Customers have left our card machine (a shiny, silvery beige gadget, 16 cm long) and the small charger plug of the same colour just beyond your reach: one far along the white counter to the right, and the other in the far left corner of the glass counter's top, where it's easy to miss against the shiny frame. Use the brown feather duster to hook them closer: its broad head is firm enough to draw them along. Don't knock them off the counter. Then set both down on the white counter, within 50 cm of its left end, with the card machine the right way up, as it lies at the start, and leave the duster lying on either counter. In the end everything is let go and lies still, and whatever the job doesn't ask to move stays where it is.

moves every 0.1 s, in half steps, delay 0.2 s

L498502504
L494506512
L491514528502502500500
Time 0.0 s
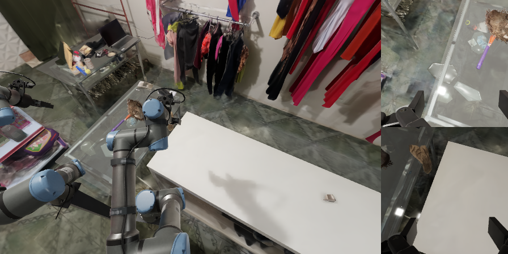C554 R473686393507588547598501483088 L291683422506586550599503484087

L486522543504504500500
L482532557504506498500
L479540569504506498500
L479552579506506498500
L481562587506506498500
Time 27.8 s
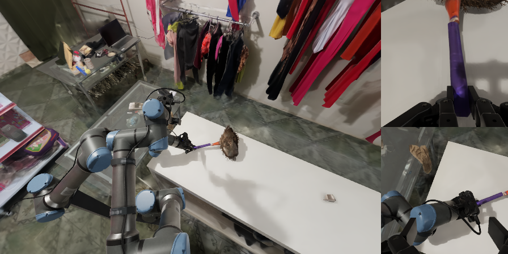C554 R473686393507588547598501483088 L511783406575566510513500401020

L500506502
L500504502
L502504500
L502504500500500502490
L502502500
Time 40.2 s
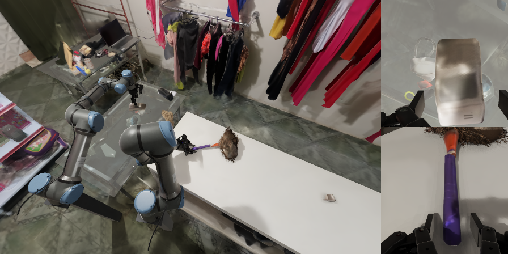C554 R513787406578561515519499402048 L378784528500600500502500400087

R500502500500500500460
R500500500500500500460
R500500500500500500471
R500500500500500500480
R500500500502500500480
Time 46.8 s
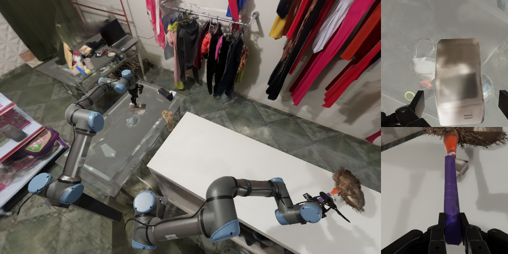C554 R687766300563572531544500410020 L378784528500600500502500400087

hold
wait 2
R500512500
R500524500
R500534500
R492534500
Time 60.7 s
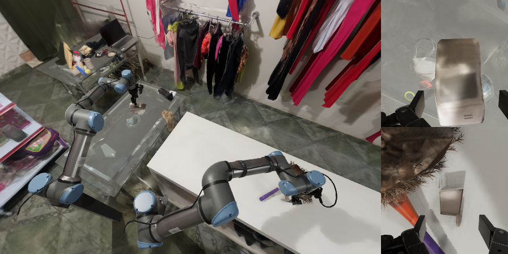C554 R656774316505600499489500401068 L378784528500600500502500400087

R506502498500504504500
R508502498
R508502496
R508502496
R506502498502502502500
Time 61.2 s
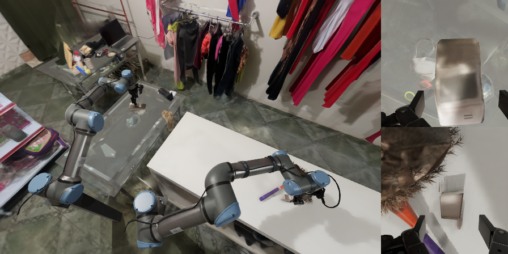C554 R658774316502600499487499401068 L378784528500600500502500400087

R506502498
R506502498
R506502498
R506502498
R506504498500500502500
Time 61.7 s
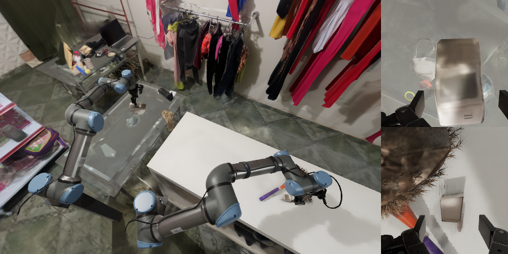C554 R659773316502600500486500401068 L378784528500600500502500400087

R506502498
R506502498
R506502496500502502500
R506504496
R506504498
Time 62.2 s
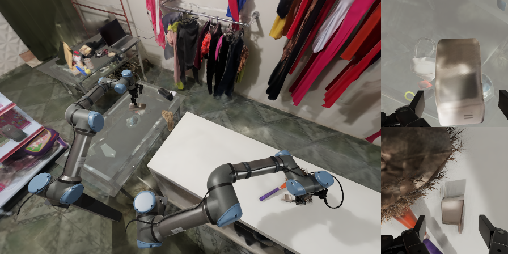C554 R660774316500600500486500401068 L378784528500600500502500400087

R504502498
hold
hold
hold
hold
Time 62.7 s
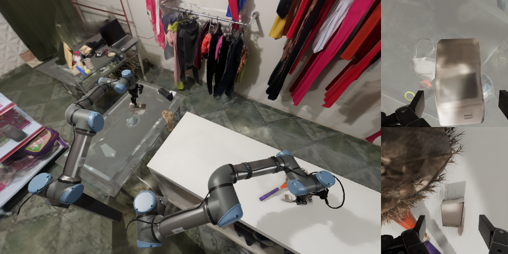C554 R661774316500600500485500401068 L378784528500600500502500400087

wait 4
R498508500500500500488 L504510500
R496514498500500500488 L510522500
R494518498500500502490 L512528500
R494512498 L514528497
R494512498 L514528497
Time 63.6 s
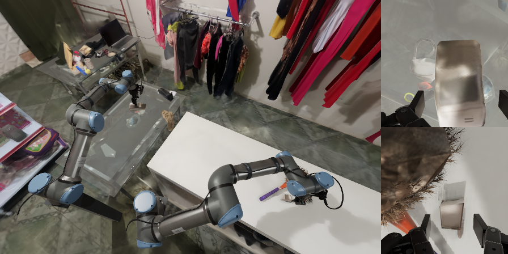C554 R660776316500600500485500401056 L379787528500600500502500400087

R492516498 L514528497
R496510498 L512530498
R498512500 L512530500
R500512500 L510528500500498500500
R498514500 L506526500
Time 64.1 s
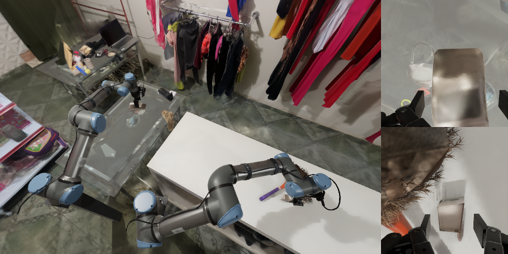C554 R659780315499600500485500401056 L382792527500600500502500400087

R498514500 L504522500
R498516500 L502526500
R500512500 L502524500
R498510500 L502516500
R498510500 L498512498
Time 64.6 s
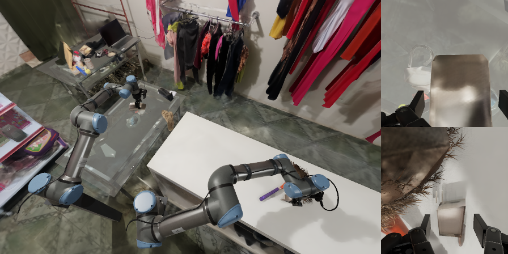C554 R659783315500600500485500401056 L383798528500600500503500400087

R498510500 L496514498
R500510500 L494516498
R498512500 L494510502
R498512500 L494512500
R498510500 L496510500
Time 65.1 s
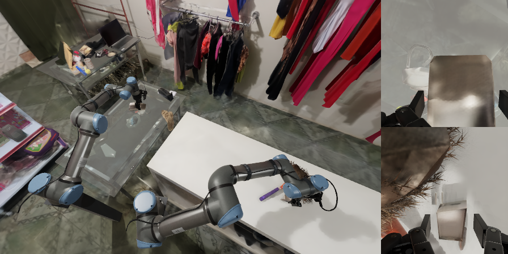C554 R659785315500600500485500401056 L383800527500600500503500400087

R500506500 L496508500
R500506500 L496508500
R500506500 L494508500
R500506500 L492508500
R500504500 L492506500
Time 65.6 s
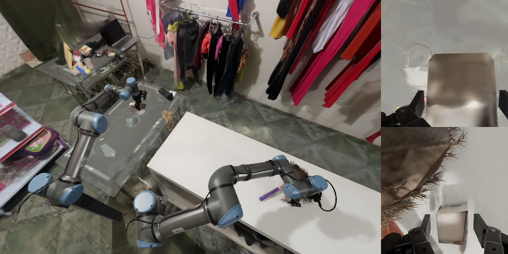C554 R659786315499600500485500401056 L382802527500600500503500400087

R498504500 L494504500
R498506500 L494502500
R498506500 L494502500
L494498502
R498504500 L496498502
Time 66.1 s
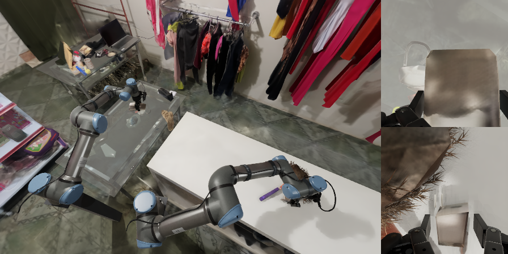C554 R659787315499600500485500401056 L380804527500600500503500400087

R498504500 L496500502
R500506500 L494500502
L494500502
R500504500 L494500500
R500502500 L496498500
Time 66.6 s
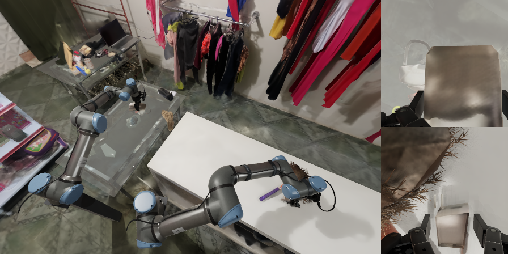C554 R659788315499600500485500401056 L379804527500600500503500400087

L496498500
L496498502
L498498502
L498496502
hold
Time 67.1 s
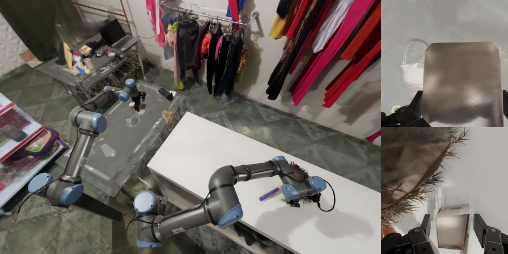C554 R659788315499600500485500401056 L379805527500600500503500400087

hold
hold
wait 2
R500502500500500500460 L500500500500500500460
R500502500500500500460 L500500500500500500460
R500500500500500500460 L500500500500500500460
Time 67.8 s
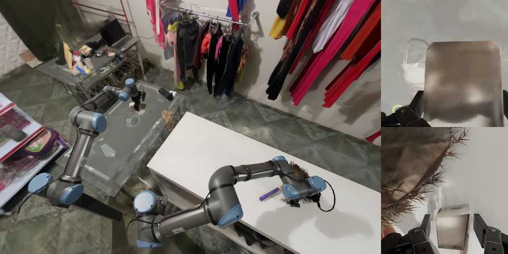C554 R659788315499600500485500401054 L379804527500600500503500400087

R498500500500500500460 L500502500500500500460
R498500500500500500460 L500500500500500500460
R498500500500500500460 L500500500500500500460
hold
hold
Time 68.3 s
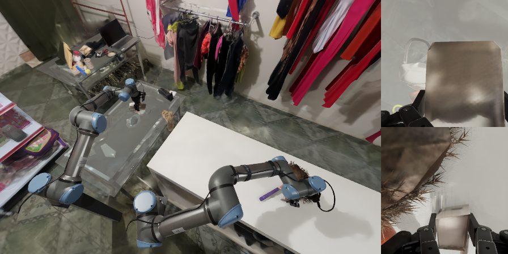C554 R659788315500600500485500401040 L379804527500600500503500400083

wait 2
R498488500 L500488500
R498476500 L500476500
R500466500 L500468500
R502460500 L502464502
R502460500 L502464502
R500460500 L502462502
R502460500 L500462502
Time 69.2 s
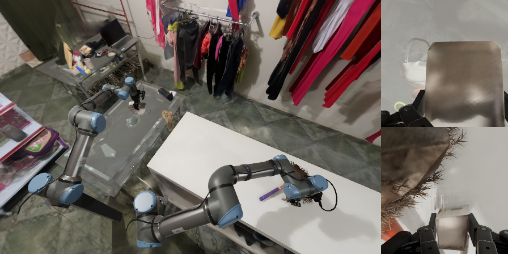C554 R659783315499600500485500401040 L379799527500600500503500400083

R502460500 L500462502
R502460500 L502464502
R500460500 L502464502
R500460500 L502464502
R502460500 L500462502
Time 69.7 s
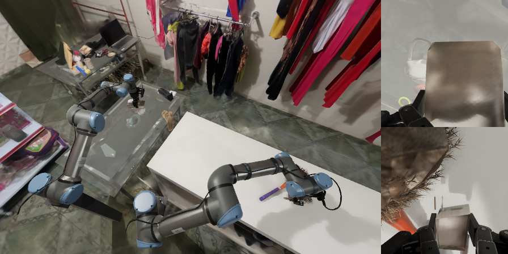C554 R659776315499600500485500401040 L379792527500600500503500400083

R502472500 L500474502
R500484500 L502486502
R500492500 L502496502
R500492500 L502496502
R500494500
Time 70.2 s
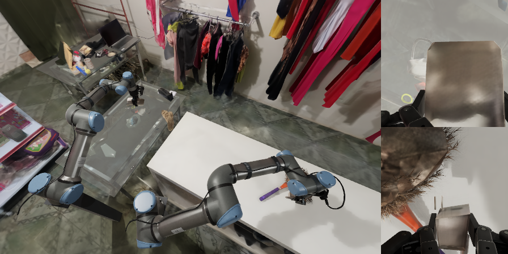C554 R659772315499600500485500401040 L379787527500600500503500400083

R500494500
R500496500
hold
hold
hold
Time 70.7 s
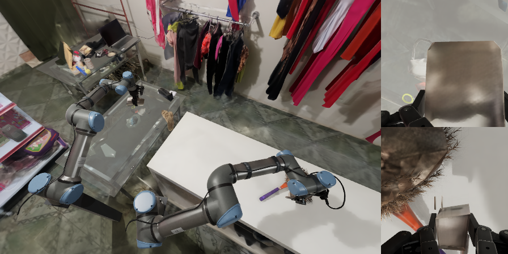C554 R659771315499600500485500401040 L379787527500600500503500400083

R498498504
R493496516
R481496535500498500490
R470494557500496500490
R457492572500494500490
R445490586500492500490
R430492595500492500490
R416492601500490500490
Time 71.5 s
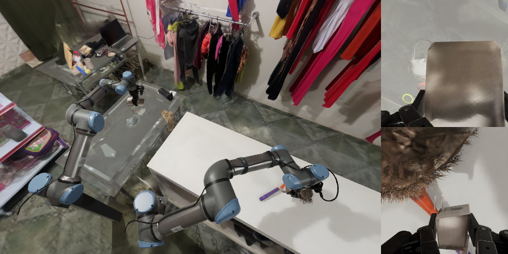C554 R650769330499600500489500401040 L379787527500600500503500400083

R400492602500490500490
R386494603500490500490
R372498597500490500490
R358500592500490500490
R345504580500488500490
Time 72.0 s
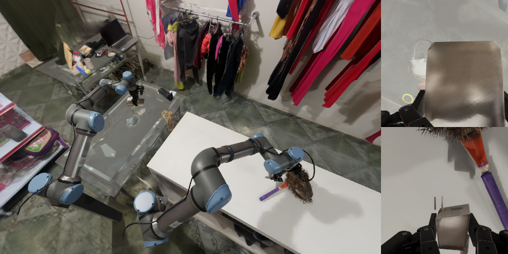C554 R625768352499600500497500400040 L379787527500600500503500400083

R337508571500488500490
R332512555500488500490
R330516541500488500490
R329520527500488498490
R332524513500488498490
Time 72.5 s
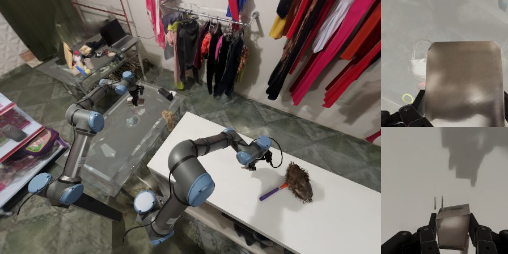C554 R591770365499600500505500400040 L379787527500600500503500400083

R338526500500490500490
R349528488500490500490
R359528482500490500490
R373528475500492500490
R391526472500492500490
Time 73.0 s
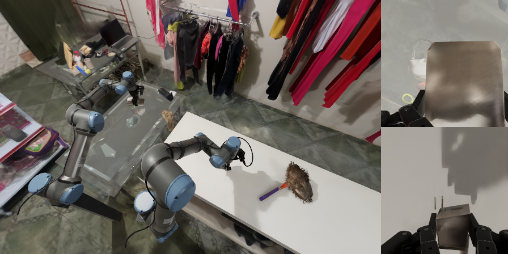C554 R554776365500600500514500401040 L379787527500600500503500400083

R409524474500494500490
R427520477
R445516480500496500490
R467512487
R486506495
